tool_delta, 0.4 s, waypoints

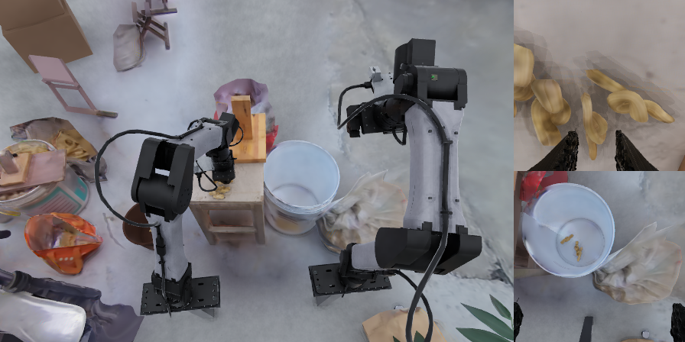R 253 522 444, -4 89 45, 100 -1 9, 94. L -120 808 474, 1 100 1, -10 -1 99, 27. Camera 834, -2 85 53, 100 2 0

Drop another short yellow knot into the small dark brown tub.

R500500500 L501499511502501502499
